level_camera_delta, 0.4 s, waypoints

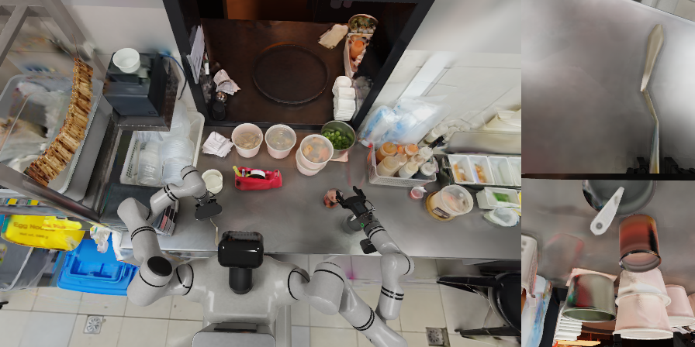R 342 985 359, -20 50 85, -96 7 -26, 62. L -205 1173 345, 1 100 -4, -95 0 -32, 24. Camera 1185, 2 92 40, 100 -2 0

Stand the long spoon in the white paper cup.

R500500500500500500501 L500503500500500500486
